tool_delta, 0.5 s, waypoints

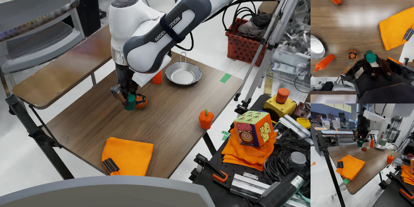R -78 762 811, -2 100 3, -57 1 -82, 38. Camera 865, 0 69 72, 100 0 0

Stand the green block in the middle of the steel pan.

R518283505499504511462
